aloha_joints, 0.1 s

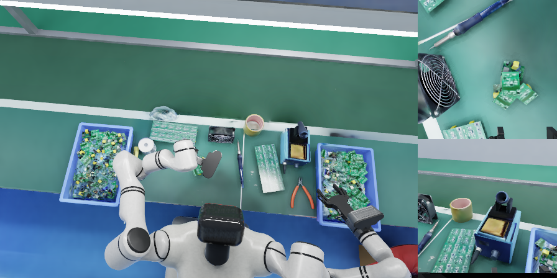R joints -18 102 -22 -99 -93 -108 120, 235 -424 177, 75 30 -59, 36 -93 -1, 62. L joints -62 -98 104 106 121 121 -141, 314 119 138, 16 1 -99, -92 36 -15, 62. Camera 79 38 1166, 31 2 -95, 9 -100 1
[-1.078, -1.710, 1.818, 1.851, 2.120, 2.110, -2.460, 1.00, -0.320, 1.778, -0.378, -1.723, -1.618, -1.886, 2.090, 1.00]

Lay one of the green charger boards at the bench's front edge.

[-1.084, -1.690, 1.828, 1.853, 2.104, 2.096, -2.469, 1.00, -0.320, 1.778, -0.378, -1.723, -1.618, -1.886, 2.090, 1.00]
